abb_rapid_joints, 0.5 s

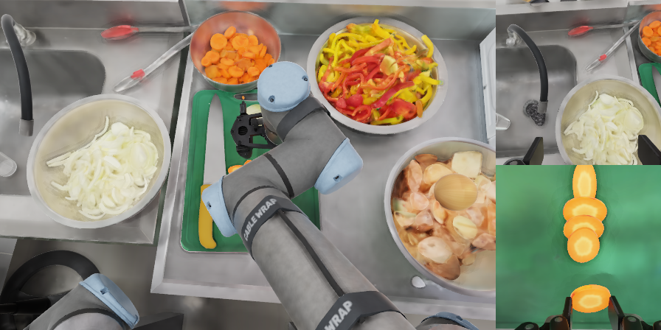R joints -55 -97 -122 -53 85 -60, 451 -148 69, 2 -9 -100, 100 9 1, 37. L joints -45 -52 -111 -86 70 43, 372 334 417, 48 -1 -88, -3 -100 0, 88. Camera 171 -107 808, 33 6 -94, 8 -100 -4
T_ROB_R: MoveAbsJ [-54.6,-97.3,-122.4,-52.8,85.3,-59.5], vmax, fine, tool0;
T_ROB_R: g_MoveTo 37.3;
T_ROB_L: MoveAbsJ [-45.0,-52.4,-111.1,-85.8,69.9,42.6], vmax, fine, tool0;
T_ROB_L: g_MoveTo 87.5;

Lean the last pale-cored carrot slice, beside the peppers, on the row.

T_ROB_R: MoveAbsJ [-54.6,-96.9,-123.1,-52.8,86.3,-58.1], vmax, fine, tool0;
T_ROB_R: g_MoveTo 21.6;
T_ROB_L: g_MoveTo 87.6;
